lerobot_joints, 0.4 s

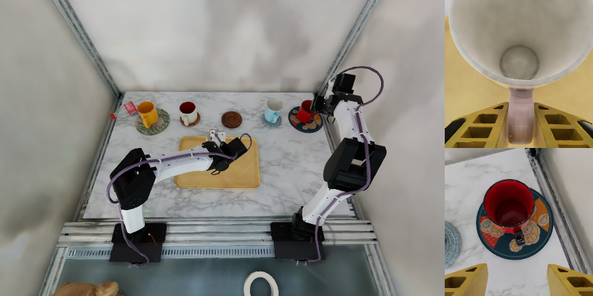R joints -15 105 93 -38 0 0, 477 -446 192, 60 -19 -78, -29 -96 1, 45. L joints -57 108 78 -41 -38 -54, 308 13 104, 65 12 -75, 9 -99 -7, 14. Camera -109 -6 852, 50 -1 -86, -1 -100 1
{"right_j1.pos": -15.2, "right_j2.pos": 105.5, "right_j3.pos": 93.4, "right_j4.pos": -38.4, "right_j5.pos": 0.2, "right_j6.pos": -0.2, "right_grip.pos": 48, "left_j1.pos": -56.6, "left_j2.pos": 108.5, "left_j3.pos": 78.4, "left_j4.pos": -41.2, "left_j5.pos": -38.3, "left_j6.pos": -54.2, "left_grip.pos": 15}

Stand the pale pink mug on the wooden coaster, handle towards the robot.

{"right_j1.pos": -15.2, "right_j2.pos": 105.5, "right_j3.pos": 93.4, "right_j4.pos": -38.4, "right_j5.pos": 0.2, "right_j6.pos": -0.2, "right_grip.pos": 50, "left_j1.pos": -57.1, "left_j2.pos": 105.1, "left_j3.pos": 80.9, "left_j4.pos": -43.8, "left_j5.pos": -38.8, "left_j6.pos": -54.6, "left_grip.pos": 1}
